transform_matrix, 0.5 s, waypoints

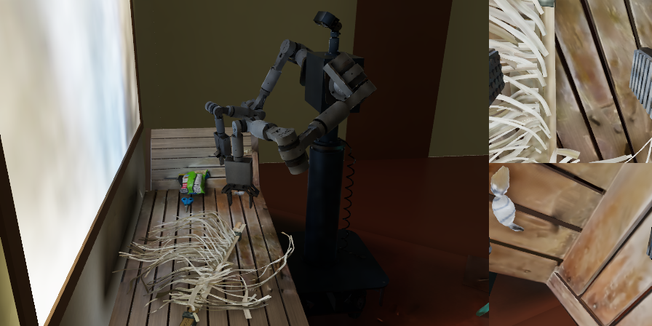R 389 -266 134, -13 -21 -97, 44 -89 14, 81. L 371 297 199, -6 -16 -99, -94 34 0, 71. Camera 509 1777 909, -10 -93 -34, -99 10 0
right matrix: 0.889 0.439 -0.131 0.389 0.408 -0.888 -0.213 -0.266 -0.210 0.136 -0.968 0.134; gripper: 0.081
left matrix: -0.336 -0.940 -0.055 0.371 -0.926 0.341 -0.161 0.297 0.170 -0.003 -0.985 0.199; gripper: 0.071

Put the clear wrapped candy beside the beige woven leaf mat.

right matrix: 0.768 0.634 -0.094 0.329 0.586 -0.754 -0.297 -0.210 -0.260 0.173 -0.950 0.069
left matrix: -0.336 -0.940 -0.055 0.371 -0.926 0.340 -0.161 0.297 0.171 -0.003 -0.985 0.199; gripper: 0.070
